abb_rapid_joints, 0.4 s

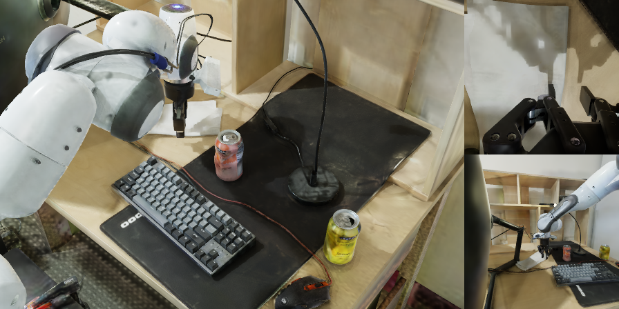R joints 1 57 28 -78 -27 126 -99, 668 265 32, -3 0 -100, -74 -67 3, 40. Camera -80 -572 995, 54 48 -69, 66 -75 0
MoveAbsJ [0.8,56.6,27.8,-78.3,-27.3,125.7,-98.6], vmax, fine, tool0;
g_MoveTo 39.9;

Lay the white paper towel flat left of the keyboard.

MoveAbsJ [2.4,59.9,26.8,-74.9,-28.3,127.5,-97.9], vmax, fine, tool0;
g_MoveTo 40.0;
